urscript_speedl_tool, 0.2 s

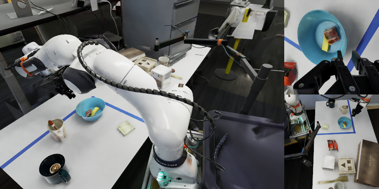R -422 664 805, 44 89 -8, -88 45 17, 26. Camera 797, 0 63 78, 100 0 0

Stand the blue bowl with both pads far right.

speedl(in_tool([0.000, -0.008, -0.019, 0.00, 0.00, 0.00]), a=5)
rq_move(182)
